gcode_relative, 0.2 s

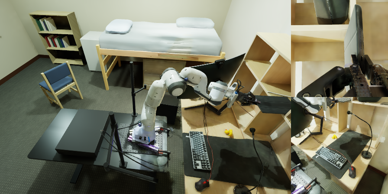R 781 60 494, 88 -47 -2, -1 3 -100, 14. Camera 50 -756 1233, -7 73 -68, 99 10 0

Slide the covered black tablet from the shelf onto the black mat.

G91 G1 X-20.0 Y0.4 Z0.2 A0.0 B0.0 C0.0 S0.0
